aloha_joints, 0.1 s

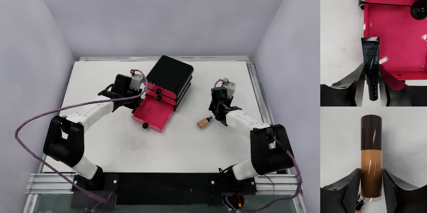R joints 14 86 42 -3 26 24, 364 -280 78, 72 -27 -64, -36 -93 -1, 32. L joints -23 92 62 -21 8 -1, 359 133 114, 53 -36 -77, -44 -89 11, 22. Camera -163 1 959, 51 2 -86, 1 -100 -2
[-0.403, 1.609, 1.079, -0.367, 0.135, -0.026, 0.25, 0.238, 1.495, 0.737, -0.051, 0.455, 0.421, 0.36]

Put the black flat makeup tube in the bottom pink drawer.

[-0.502, 1.681, 1.097, -0.353, -0.008, -0.013, 0.00, 0.238, 1.495, 0.737, -0.051, 0.455, 0.421, 0.00]
